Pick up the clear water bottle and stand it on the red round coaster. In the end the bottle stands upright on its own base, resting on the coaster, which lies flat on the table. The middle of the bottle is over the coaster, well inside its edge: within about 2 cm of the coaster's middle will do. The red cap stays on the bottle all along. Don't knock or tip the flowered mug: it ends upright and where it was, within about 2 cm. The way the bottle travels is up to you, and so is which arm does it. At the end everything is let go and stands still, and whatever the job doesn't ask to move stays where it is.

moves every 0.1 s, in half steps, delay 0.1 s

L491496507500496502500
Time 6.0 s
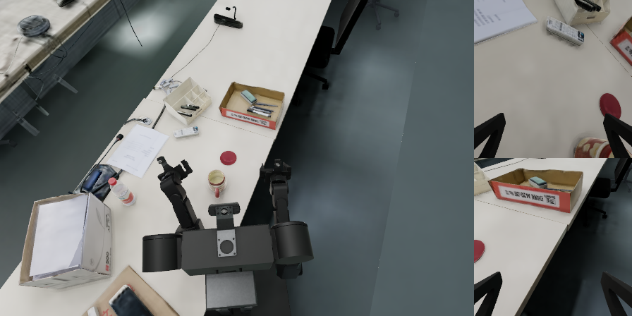C560 R537805416494536593600503505099e555817301 L426793407498563578586461534099e445816314

L481492515498492504500
L458476531497478512500e453490547
L438462550499470516500e441482572
L422452553496464526500
L407452544494452526500
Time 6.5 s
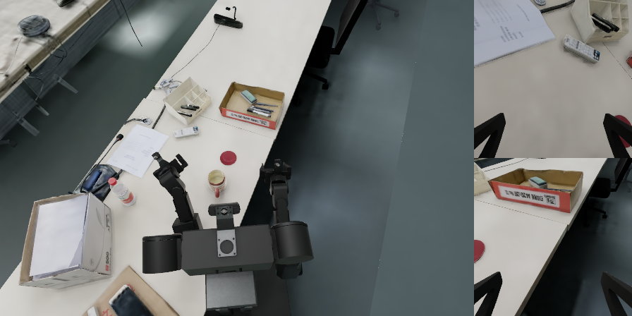C560 R537805416494536593600503505099e555817301 L415789411477563574580469551099e439814322

L414456522495452522500e477472571
L414466498492450524500e478476553
L414472468490450525500
L415472448492450524500
L417470424495450522500
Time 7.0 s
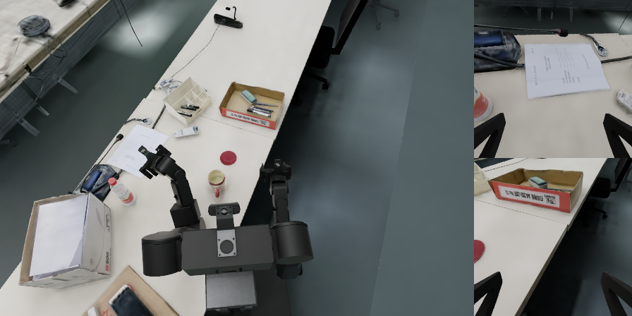C560 R537805416494536593600503505099e555817301 L393779409434556549552488584099e437809335

L418470410495450522500e508502497
L430470411497458520500e516502495
L446474416499466512500
L462474433499474510500
L466476444499478508500
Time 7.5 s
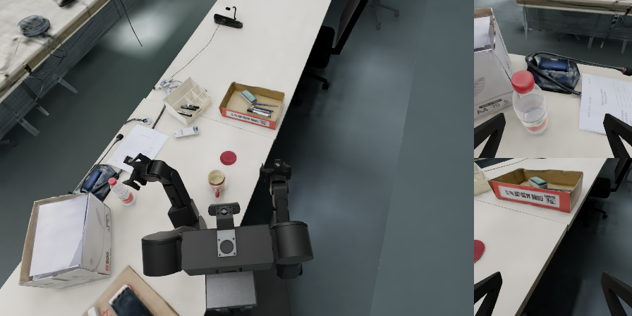C560 R537805416494536593600503505099e555817301 L377772389412544518519498598099e438809334

L475482462500486506500e516498505
L478484472500490506500e518496507
L491492483502494500500
L498492496
L496492498
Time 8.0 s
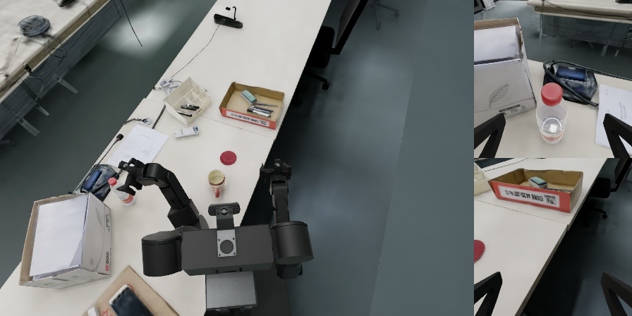C560 R537805416494536593600503505099e555817301 L372769382409541510510500599099e440809334

L498494500
L496494498
L496494500
L498494500
L498496500
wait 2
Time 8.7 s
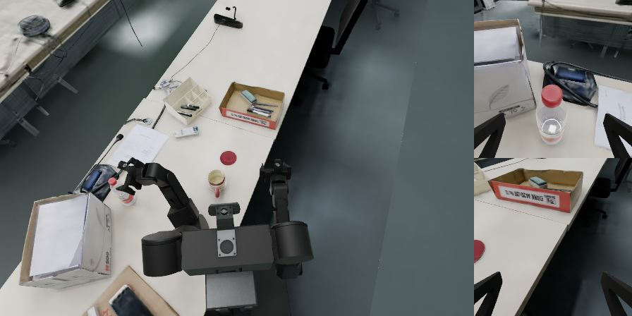C560 R537805416494536593600503505099e555817301 L372769381409541510510499599099e439809334

hold
L486506501
L474516502
L450532505
L433546505
L436550502492498499500e463506481
L450550501490498497500e473506480
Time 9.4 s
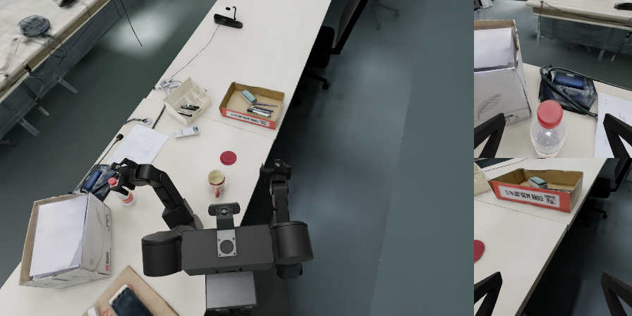C560 R537805416494536593600503505099e555817301 L363771383409539511510495599099e434810334

L470546500492500497500
L476532500492500499500
L488528495492500499500
L494522498494500498500
L498520498494500498500
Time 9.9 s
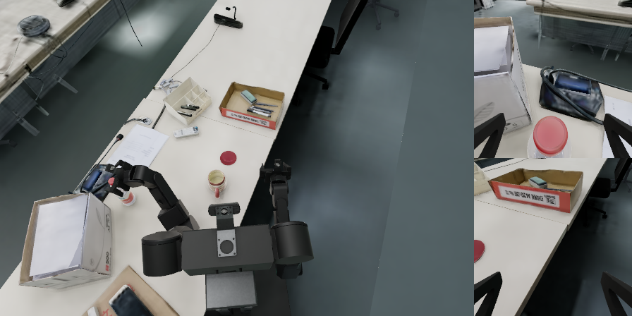C560 R537805416494536593600503505099e555817301 L357776383409540510510497599099e430810332

L496520498
L496518498494500500460
L496518498494500500460
L498516496496500500460
L500508498498500500460
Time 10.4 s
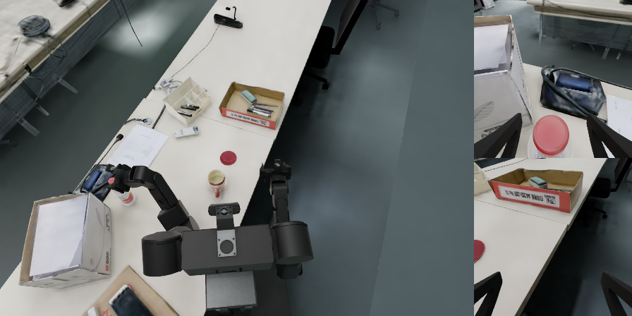C560 R537805416494536593600503505099e555817301 L357777383409541509509498600057e430810332

L500504500498500500471
L500500500500500500486
L500500500500500500490
L500500500500500500490
L500500500500500500490
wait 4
L502486502
L504470504500504500490
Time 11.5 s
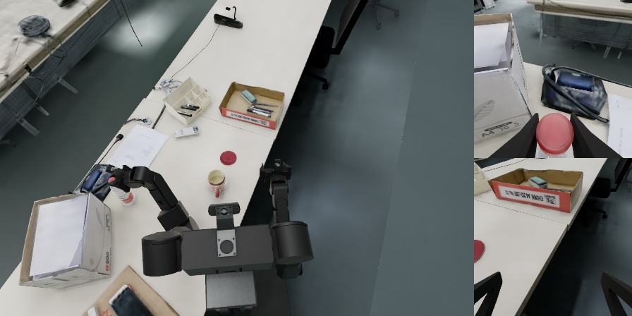C560 R537805416494536593600503505099e555817301 L356778383409541509510499600031e430810331

L533442518502518500490
L558416530504528502490
L595404549512544505490
L618410560514556503490e542490527
L638432566512564501490e553496518
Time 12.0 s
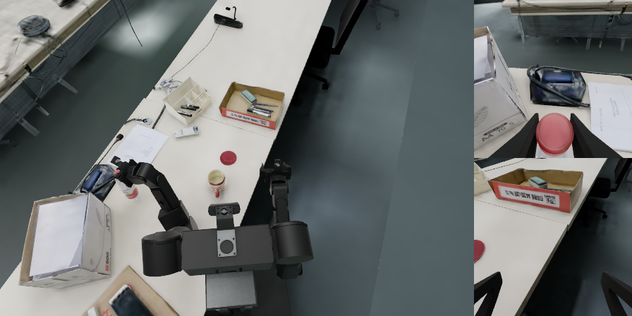C560 R537805416494536593600503505099e555817301 L368768390414543529534505594031e429810333

L640444564514564497490
L632450559512562503490
L630462557508562503490
L638478560506564500490
L638486560506564500490
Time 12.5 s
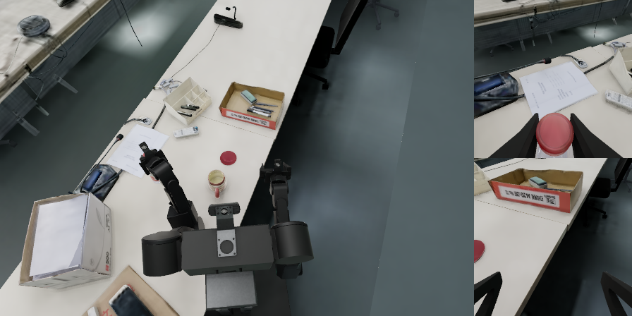C560 R537805416494536593600503505099e555817301 L401760408445542572580500560031e435809335

L638492558504564500490e486496505
L636494557502564500490e473492514
L630500561500564504490
L622500560502560504490
L628496563504562502490
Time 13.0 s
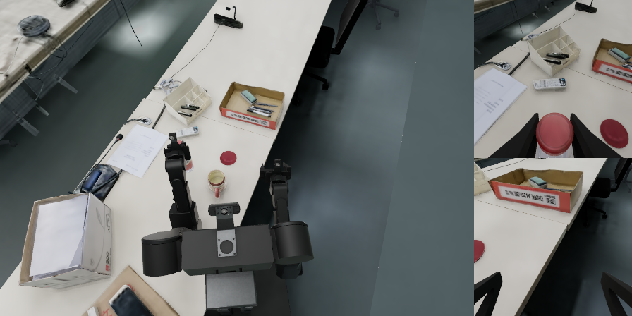C560 R537805416494536593600503505099e555817301 L432761421491542590599498511031e433809335

L632490565504564502490e452464553
L628498565504562502490e446456560
L624506563503562508490
L619516554500556504490
L615518550500550502490
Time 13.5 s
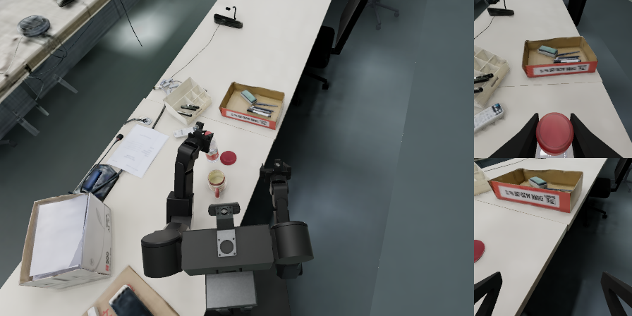C560 R537805416494536593600503505099e555817301 L468765436546540579587499450031e424802345

L586526538500538502490
L564534528500528502490e488470533
L537524517500516500490e487482517
L513516511502506504490
L503490508
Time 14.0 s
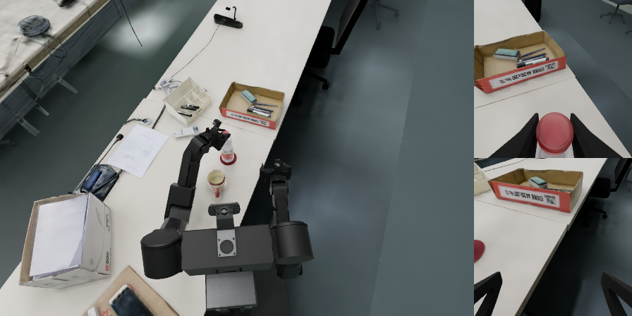C560 R537805416494536593600503505099e555817301 L485775442565542564571498429031e422796352

L506482502
L506480500
L506480500
L506480500
L506480502
L506482502
L506482502
L504486502
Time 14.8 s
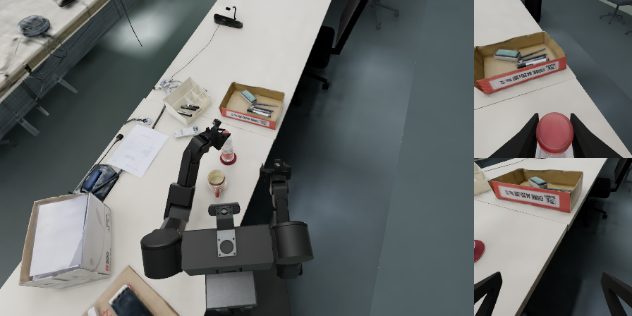C560 R537805416494536593600503505099e555817301 L484775442565541564570498429031e422796353

L502492500
L502496498
L502496498
hold
hold
hold
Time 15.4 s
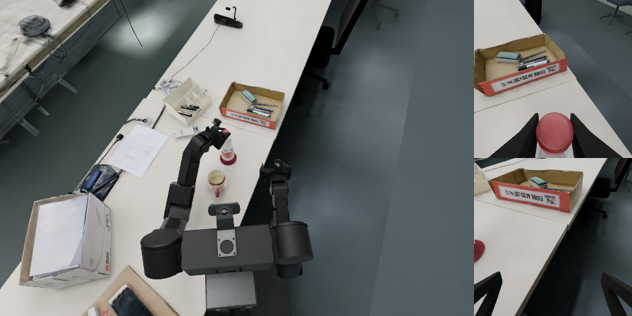C560 R537805416494536593600503505099e555817301 L485774443565540564570499429031e422795353

hold
L500506500
L500514500
L500522498
L500530498
L498534498
L496534498
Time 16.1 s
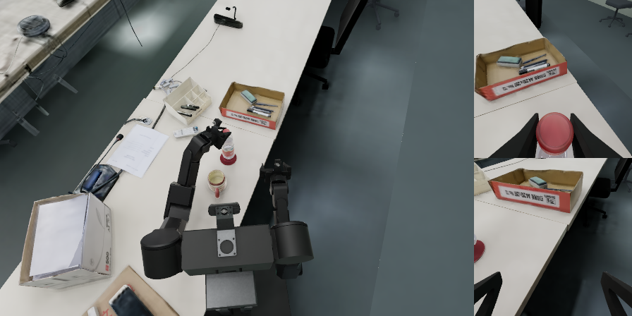C560 R537805416494536593600503505099e555817301 L485773443566538565570501429031e422795353

L496534498494498502490
L494534498494498502490
L496534496492500499490
L494532496492500499490
L494532496492500501490
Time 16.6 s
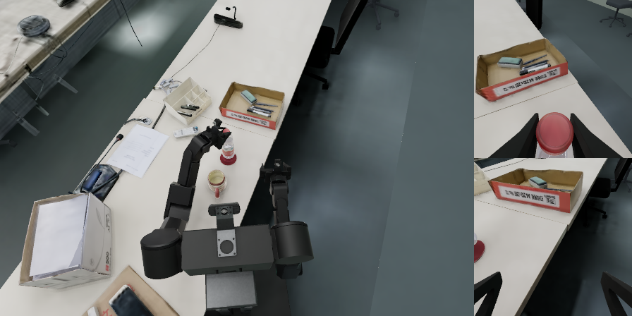C560 R537805416494536593600503505099e555817301 L485773443565538565570502429031e422796353

L494526498
L498512500
hold
hold
hold
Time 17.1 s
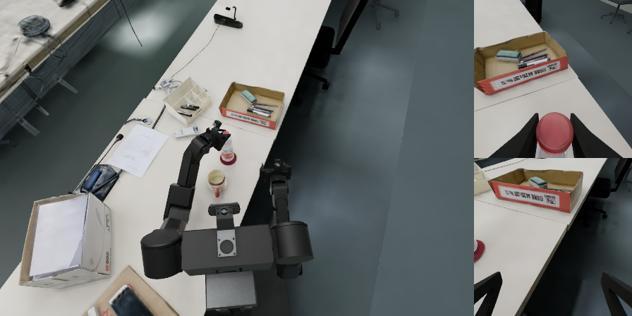C560 R537805416494536593600503505099e555817301 L485777443565540564570500429031e422796352

hold
L500500500500500500522
L500500500500500500522
L500500500500500500516
hold
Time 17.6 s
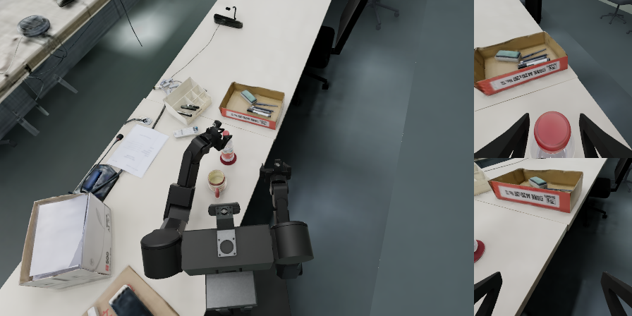C560 R537805416494536593600503505099e555817301 L485777443565540564570500429049e422796352

hold
hold
hold
L493492491500500500540
L485484483500500500540
L464462467502498500535
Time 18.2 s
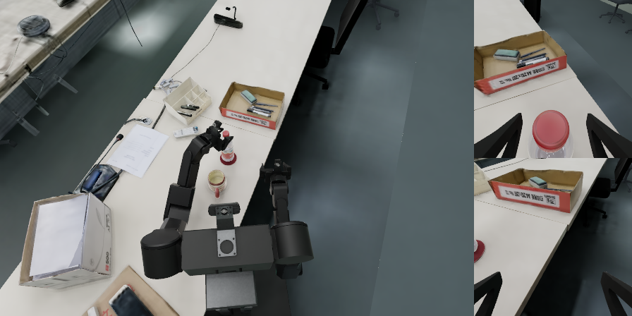C560 R537805416494536593600503505099e555817301 L485777442566541563570499428074e421796352

L449444454502498498516
L443438456506496498506
L450442463508496499500
L468460470
L477474480
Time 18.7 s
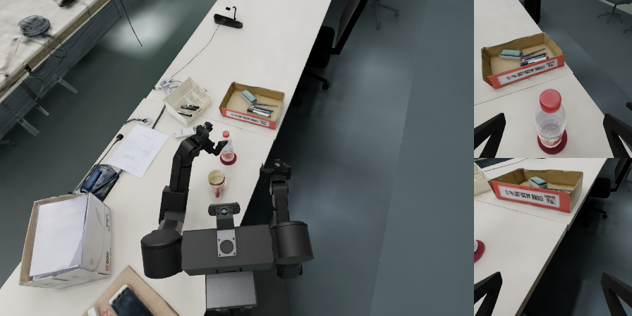C560 R537805416494536593600503505099e555817301 L475767433566541563570500428098e416797349

L487488491
L490494495
L492496497
L492496499
L492496499
L492496499
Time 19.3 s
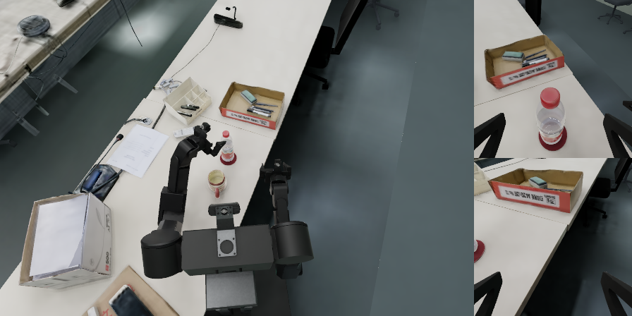C560 R537805416494536593600503505099e555817301 L474765431565540564570500428098e415798348

L494498498
hold
hold
hold
hold
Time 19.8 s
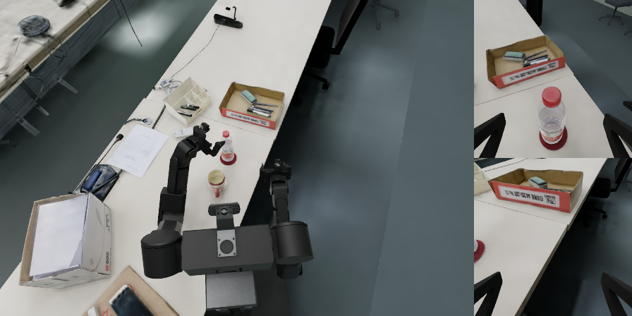C560 R537805416494536593600503505099e555817301 L473765431565540565570500429098e415798348

hold
hold
hold
hold
hold
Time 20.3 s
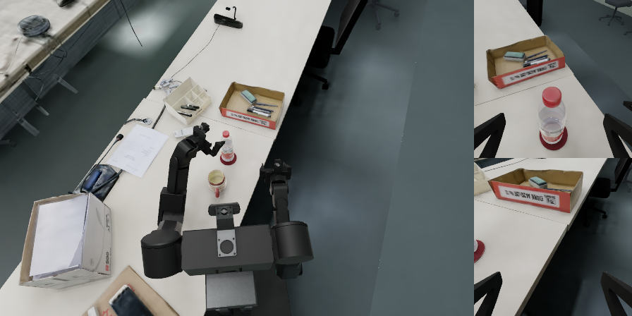C560 R537805416494536593600503505099e555817301 L473764431565540565570500429098e415798348

hold
hold
hold
hold
hold
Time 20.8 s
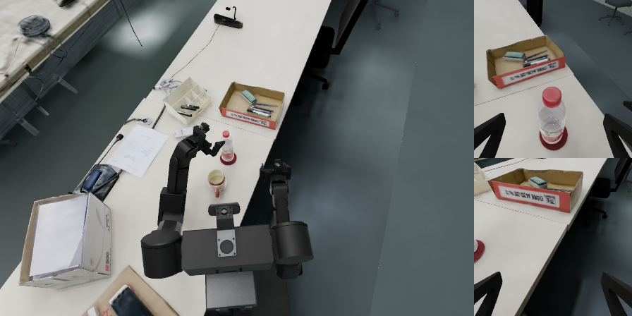C560 R537805416494536593600503505099e555817301 L473764431565540565570500429098e415798348

done
